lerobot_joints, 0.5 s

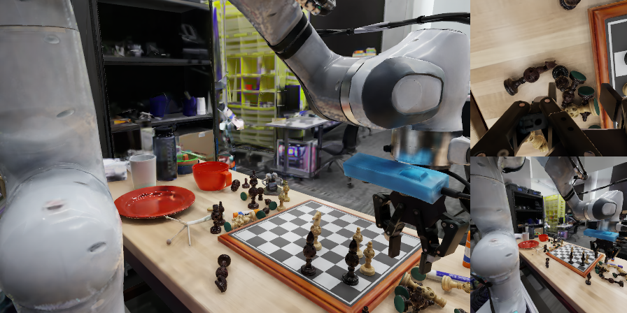R joints -13 -5 -14 -136 -2 131 -11, 434 -222 119, -1 -1 -100, 24 97 -1, 46. Camera -67 -381 409, 63 73 -25, 76 -66 -1
{"j1.pos": -13.0, "j2.pos": -5.4, "j3.pos": -13.7, "j4.pos": -135.6, "j5.pos": -2.1, "j6.pos": 131.1, "j7.pos": -11.2, "grip.pos": 55}

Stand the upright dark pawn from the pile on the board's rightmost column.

{"j1.pos": -13.4, "j2.pos": -1.3, "j3.pos": -14.5, "j4.pos": -133.3, "j5.pos": 0.1, "j6.pos": 133.0, "j7.pos": -14.3, "grip.pos": 55}
